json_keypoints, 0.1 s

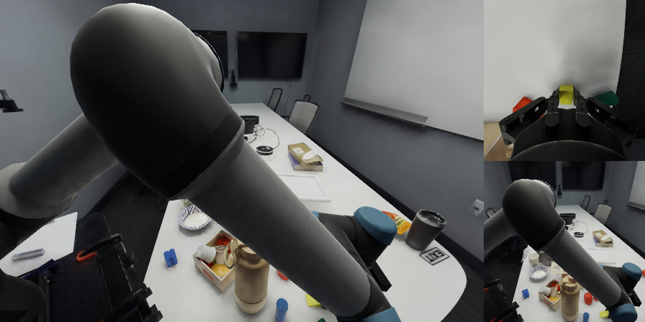R 574 -379 26, -11 12 -99, -73 -69 0, 27. Camera 215 -412 592, 63 63 -45, 71 -71 0
{"arm": {"points": [587.2, -393.2, 144.6, 591.4, -362.9, 26.2, 557.2, -395.3, 26.1]}}

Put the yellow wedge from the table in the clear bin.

{"arm": {"points": [588.2, -393.5, 147.5, 582.6, -372.5, 29.0, 568.1, -386.3, 29.0]}}
